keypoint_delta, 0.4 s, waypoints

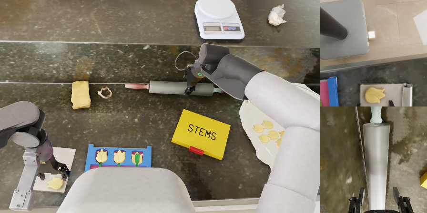R 169 765 638, -17 93 33, -2 34 -94, 57. L -252 802 275, -1 100 -9, -100 -1 3, 57. Camera 846, 7 82 57, 100 -9 0

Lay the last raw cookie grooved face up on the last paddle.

R500500500500498504500502496 L497525491498500500507499497
